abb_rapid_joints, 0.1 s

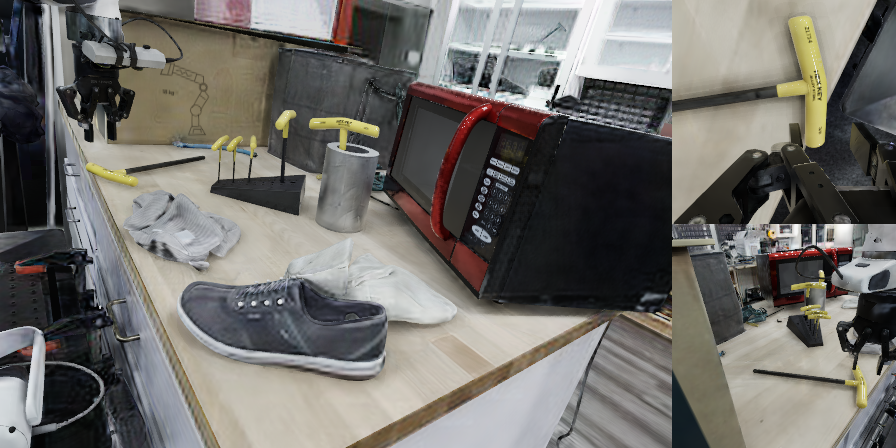R joints 17 -19 29 -157 13 139 -78, 276 266 86, 1 -1 -100, -93 -36 -1, 42. Camera 141 -653 306, 60 71 -37, 79 -59 17
MoveAbsJ [17.2,-18.5,28.8,-156.9,12.9,139.3,-77.5], vmax, fine, tool0;
g_MoveTo 41.5;

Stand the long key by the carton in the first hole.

MoveAbsJ [17.7,-19.0,28.1,-157.2,13.8,138.6,-79.3], vmax, fine, tool0;
